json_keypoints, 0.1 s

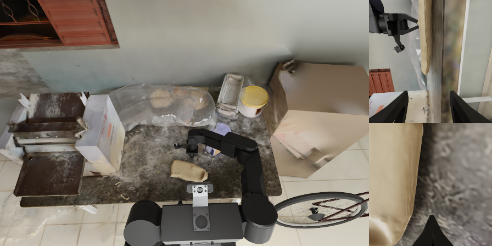R 421 0 32, -31 3 -95, 94 -10 -31, 0. L 152 78 18, 99 -8 -8, -8 1 -100, 46. Camera -123 49 1227, 55 -1 -83, -4 -100 -1
{"right": {"points": [458.7, -4.3, 146.3, 411.9, 0.7, 35.5, 430.8, -1.2, 29.2]}, "left": {"points": [33.1, 87.4, 27.9, 149.5, 78.1, -15.3, 155.0, 77.1, 50.9]}}

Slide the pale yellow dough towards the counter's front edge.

{"right": {"points": [458.4, -4.4, 139.2, 411.7, 2.2, 28.4, 430.5, 0.3, 22.1]}, "left": {"points": [33.2, 87.7, 27.8, 149.5, 78.3, -15.7, 155.1, 77.3, 51.2]}}
